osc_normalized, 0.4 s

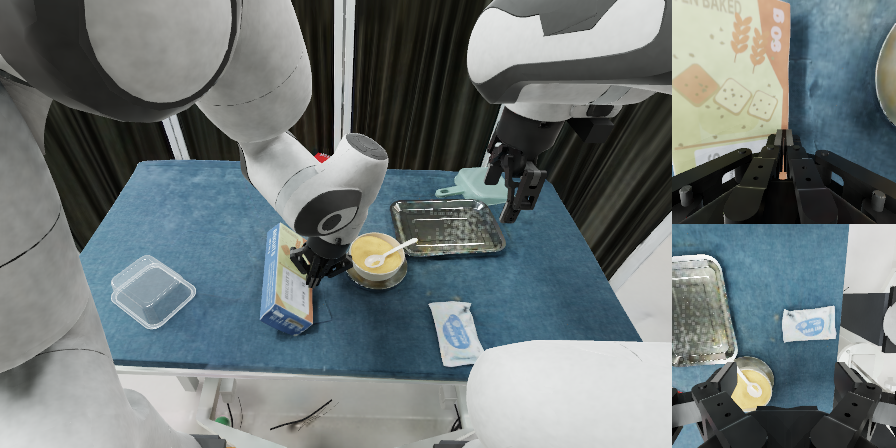R 329 -254 293, -2 0 -100, -100 1 2, 85. L 347 41 51, -2 26 -97, 7 -96 -26, 1. Camera -129 4 686, 71 -1 -71, 1 -100 2

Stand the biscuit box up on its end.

[0.000, 0.000, 0.000, 0.000, 0.000, 0.000, -1.00, 0.002, -0.033, -0.070, 0.154, 0.010, -0.005, 1.00]
